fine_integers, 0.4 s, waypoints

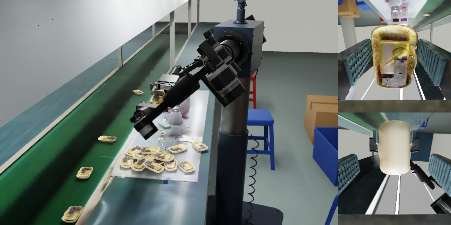R 369 215 307, -14 98 -14, -99 -15 -6, 84. L 361 276 274, 17 -97 -18, 99 16 5, 59. Base. Camera -322 1821 851, 35 -87 -34, -93 -38 0
36885,21515,30731,-14489,11833,12009,8440,36086,27650,27382,12358,13904,-9648,5884,0,0,0

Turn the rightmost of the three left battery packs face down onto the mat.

36119,25635,30544,-14549,11743,12077,7803,36080,27650,27375,12363,13906,-9647,5420,-1,0,4
